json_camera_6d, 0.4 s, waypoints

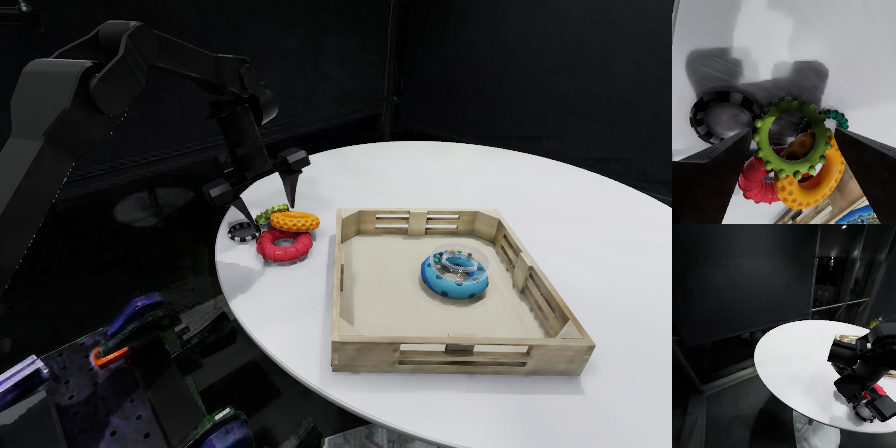R -118 -23 679, 26 85 46, 83 -44 33, 75. Camera 367, -1 -85 -52
{"arm": {"position": [-0.118, -0.023, 0.679], "rotation": [-0.484, -0.296, 0.823, 0.834, -0.439, 0.333], "gripper": 0.075}}

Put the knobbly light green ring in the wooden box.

{"arm": {"position": [-0.118, -0.021, 0.680], "rotation": [-0.485, -0.294, 0.824, 0.834, -0.438, 0.335], "gripper": 0.056}}
